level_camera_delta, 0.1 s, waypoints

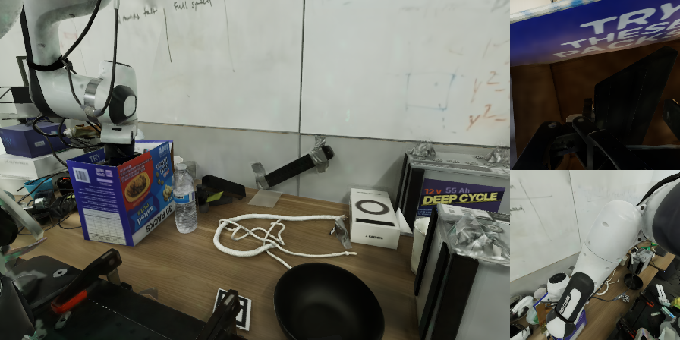R -406 296 678, -23 97 6, 41 4 91, 67. Camera 416, -1 34 94, 100 3 0

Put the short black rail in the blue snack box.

R496524497498499497461
